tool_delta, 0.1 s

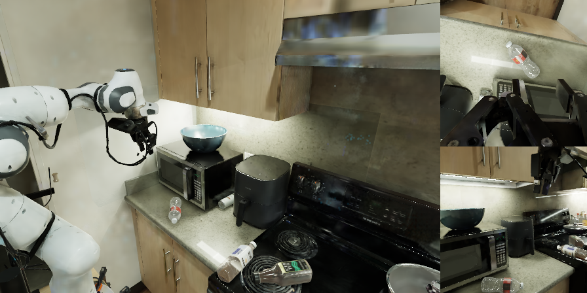R -316 388 996, 6 98 21, -85 -6 53, 48. Camera 852, 0 35 94, 100 0 0

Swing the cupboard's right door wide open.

R428484453500484499499
